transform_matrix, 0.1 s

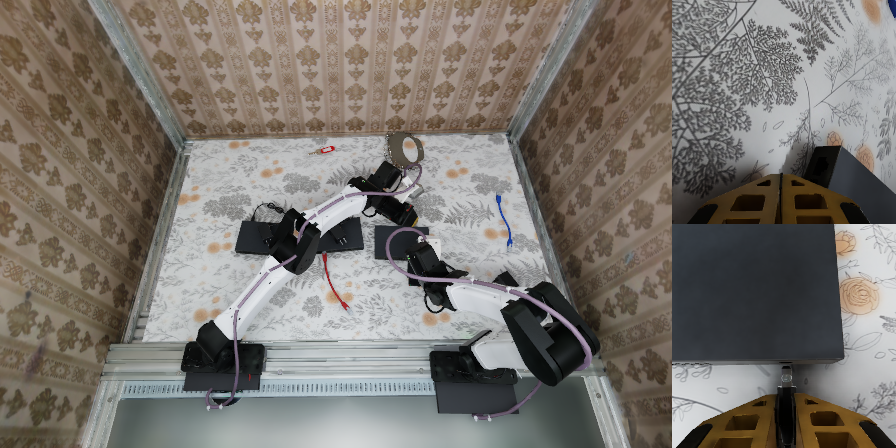R 260 -202 24, 61 -1 -79, -1 -100 1, 9. L 408 -190 19, -9 -76 -65, -69 -42 59, 0. Camera -161 -9 975, 50 5 -86, 4 -100 -3
right matrix: 0.791 -0.013 0.611 0.260 -0.007 -1.000 -0.012 -0.202 0.612 0.005 -0.791 0.024; gripper: 0.009
left matrix: 0.716 -0.693 -0.088 0.408 -0.500 -0.420 -0.757 -0.190 0.487 0.586 -0.647 0.019; gripper: 0.000

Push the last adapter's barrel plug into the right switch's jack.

right matrix: 0.789 -0.015 0.615 0.264 -0.007 -1.000 -0.016 -0.202 0.615 0.008 -0.789 0.024; gripper: 0.000
